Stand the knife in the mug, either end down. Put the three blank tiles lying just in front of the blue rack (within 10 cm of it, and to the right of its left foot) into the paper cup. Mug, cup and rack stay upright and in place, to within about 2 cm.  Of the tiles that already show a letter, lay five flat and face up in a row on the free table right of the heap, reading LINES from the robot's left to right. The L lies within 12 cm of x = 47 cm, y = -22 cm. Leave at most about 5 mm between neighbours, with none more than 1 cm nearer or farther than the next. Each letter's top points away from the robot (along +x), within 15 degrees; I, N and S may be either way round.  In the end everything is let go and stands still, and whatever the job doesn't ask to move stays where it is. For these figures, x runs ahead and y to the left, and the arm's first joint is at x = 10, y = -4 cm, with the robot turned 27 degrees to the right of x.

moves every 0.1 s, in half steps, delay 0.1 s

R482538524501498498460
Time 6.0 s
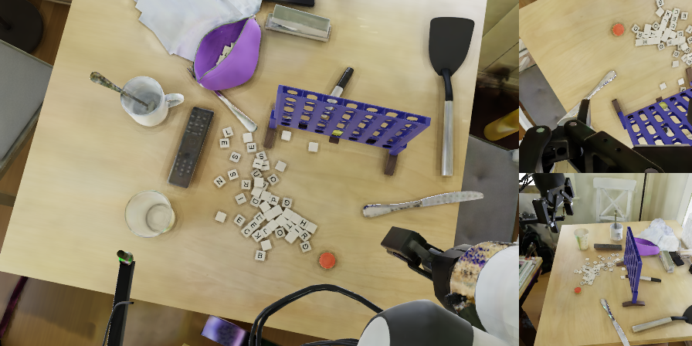C580 R550667248493599510419488557088e510588132

R463578546501496496460
R446614567500494494460
R435634578500494494460
R432638583501494496463
R432636583501494496473
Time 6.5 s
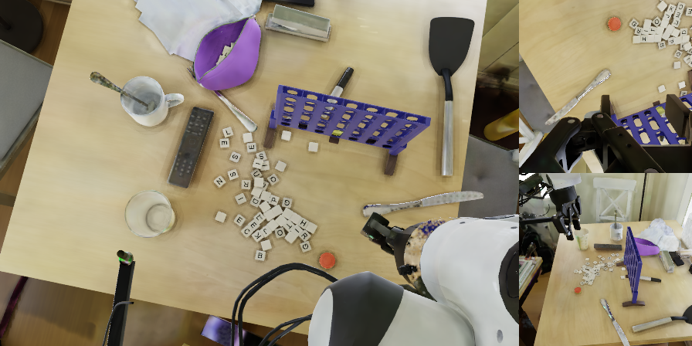C580 R542684258498599511415492553045e512586141

R432634585503494497483
R432634585503496497493
R432634585503496497500
R434634585501496496500
R437634586500494494500
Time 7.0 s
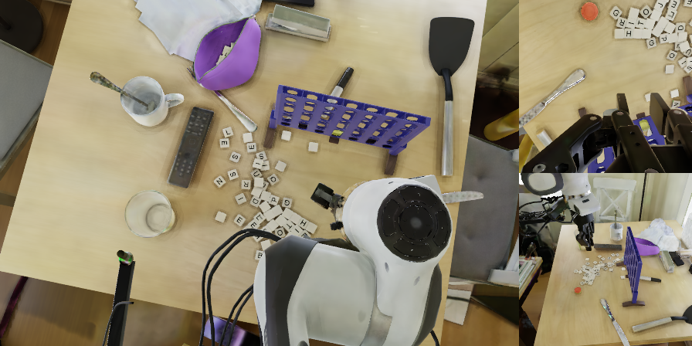C580 R529711272501599513412495548027e519584166

R437634592501494496500
R436634597503494495500
R434636599503494497500
R432638600503496497500
R432640600501496498500
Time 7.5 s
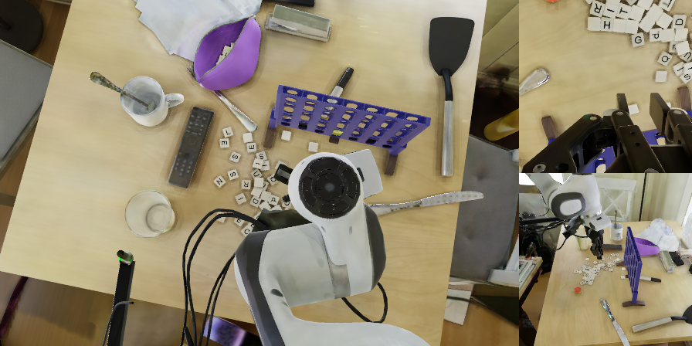C580 R519732284505599514410499543027e526590191

R440638596501496498500
R447634594503496495500
R464618579
R480602564
R492566546
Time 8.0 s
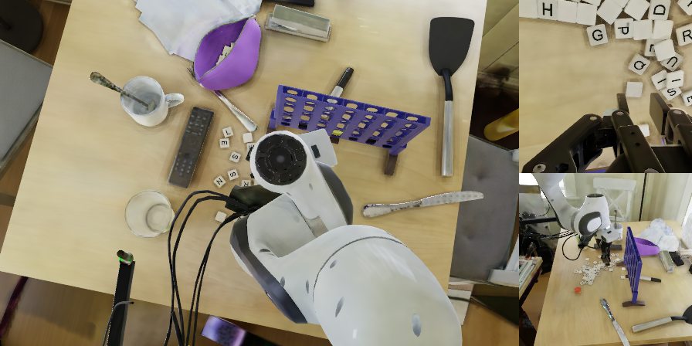C580 R509754296506599514409500540027e527603213

R501536533
R505512524
R505500517
R503496510
hold
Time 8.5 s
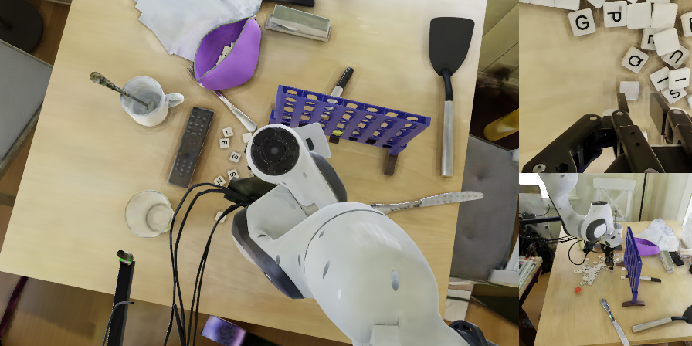C580 R510758300507599515409500541027e526608219

hold
hold
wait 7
R503508495
R507512494500502500500
R509516493
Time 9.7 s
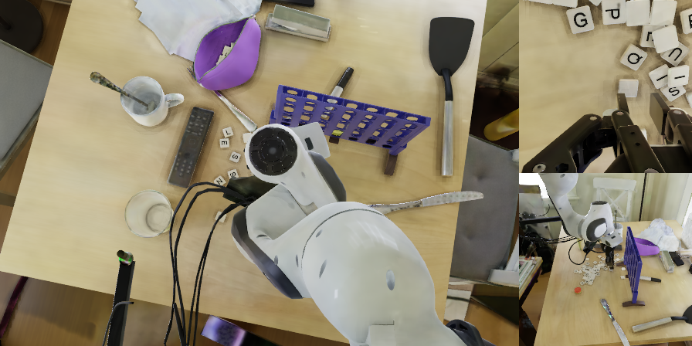C580 R510759300508598516409500541027e525609220

R509518493500504500500
R505518496
R504518499
R501514502
R499508504
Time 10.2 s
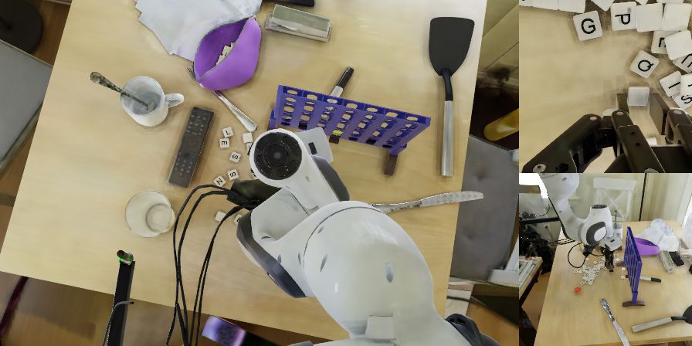C580 R511762299507599515409500542027e525610221

R499504504
R500500506
R500500506
R500500506
R500500506
R500500506
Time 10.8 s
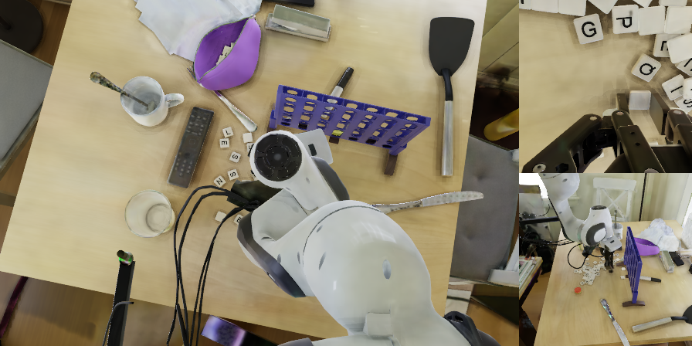C580 R511763299508599515410500543027e525611221

R500500506
R501500504
hold
hold
hold
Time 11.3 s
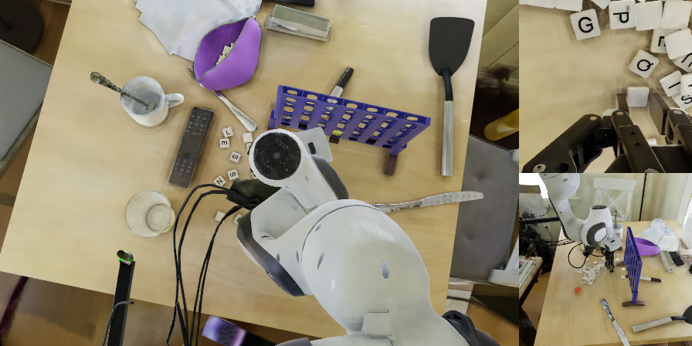C580 R511763300508598516410500543027e525611221

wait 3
R500500500498500501472
R500500500498500501472
R500500500498500501475
R501500498498500501483
R501500498498500501483
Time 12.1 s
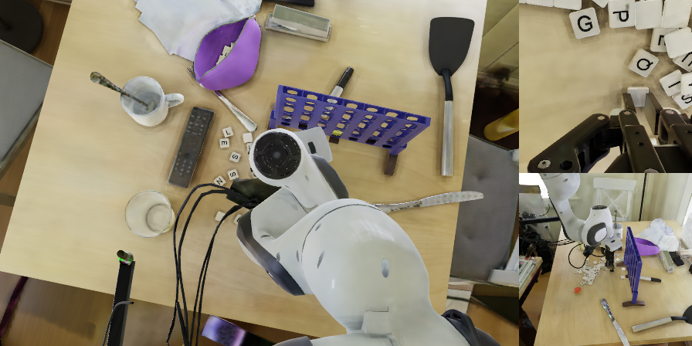C580 R511763300508598516410500543017e525611222

R501500498498500501483
hold
hold
hold
hold
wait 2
